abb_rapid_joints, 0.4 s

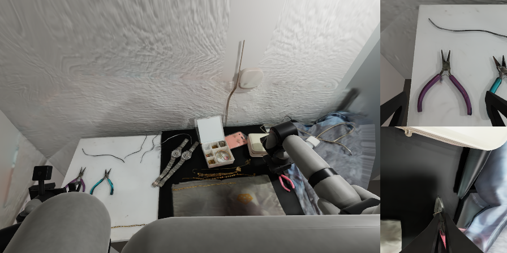R joints -5 23 -13 -94 9 87 2, 455 -291 25, 6 -27 -96, 23 -93 27, 6. L joints 36 24 44 -110 16 24 -37, 381 496 64, 82 3 -57, 5 -100 1, 89. Torso joints 703. Base. Camera 64 59 680, 70 0 -72, -1 -100 0
T_ROB_R: MoveAbsJ [-5.3,23.1,-13.4,-94.1,8.8,87.4,2.0], vmax, fine, tool0;
T_ROB_R: g_MoveTo 5.5;
T_ROB_L: MoveAbsJ [36.4,23.7,44.1,-110.0,15.5,23.5,-37.4], vmax, fine, tool0;
T_ROB_L: g_MoveTo 88.6;
Set_torso [703.2];
Set_base [0.0,0.0,0.0];

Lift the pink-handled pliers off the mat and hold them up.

T_ROB_R: MoveAbsJ [-4.7,23.1,-13.3,-94.2,8.8,87.0,2.0], vmax, fine, tool0;
T_ROB_R: g_MoveTo 29.2;
T_ROB_L: g_MoveTo 90.0;
